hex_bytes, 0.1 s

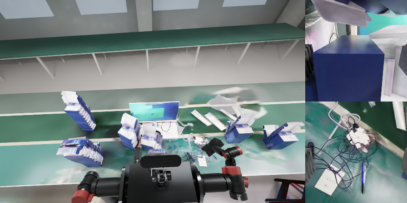R 423 1031 423, 0 81 59, 80 -35 49, 70. L -152 1208 496, 13 3 99, 1 -100 3, 69. Camera 1356, -2 75 66, 100 3 0

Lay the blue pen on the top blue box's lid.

8008008008008008000008048007CE800800800019
